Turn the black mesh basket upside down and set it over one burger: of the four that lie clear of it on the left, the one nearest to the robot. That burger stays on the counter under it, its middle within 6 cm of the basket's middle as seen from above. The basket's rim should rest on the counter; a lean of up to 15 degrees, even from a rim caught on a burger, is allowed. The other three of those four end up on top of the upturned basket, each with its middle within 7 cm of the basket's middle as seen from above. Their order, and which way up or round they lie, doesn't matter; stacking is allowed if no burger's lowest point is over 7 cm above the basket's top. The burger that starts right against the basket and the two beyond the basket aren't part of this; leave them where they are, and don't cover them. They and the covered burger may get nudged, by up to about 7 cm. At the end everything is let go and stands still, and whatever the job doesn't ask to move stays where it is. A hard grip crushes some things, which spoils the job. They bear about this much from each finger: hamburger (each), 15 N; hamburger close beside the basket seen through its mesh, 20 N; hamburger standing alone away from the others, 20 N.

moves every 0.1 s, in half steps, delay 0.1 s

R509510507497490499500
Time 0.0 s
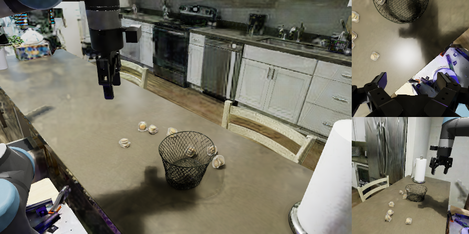C529 R460565396503600501502501400085

R519520517492480496500
R536538530485462495500
R548552538482452492500
R554562544478442493500
R554564544478442491500
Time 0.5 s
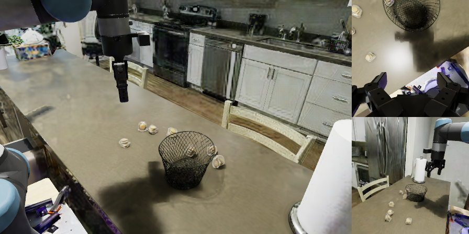C529 R467571401508599494525492404085

R555566546478442493500
R555572546480444492500
R555580546480446492500
R555588546480448492500
R555596546481454494500
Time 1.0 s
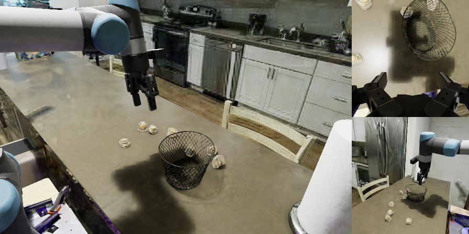C529 R480586412521597484562475426085

R554600544483458495500
R540584535486468497500
R528568526490476497500
R510536511494490500500
R503522503
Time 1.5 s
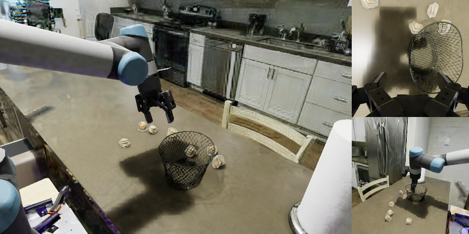C529 R490603421530594482578465448085

R497506497
R497506499
R497506499
R497506499
R497504499
hold
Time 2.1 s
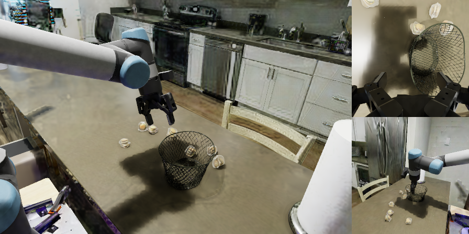C529 R491604421529594481578465449085

hold
R504524492500498500463
R510544488500498500463
R517564483500498500466
R520566484500498500482
R518562485500498500478
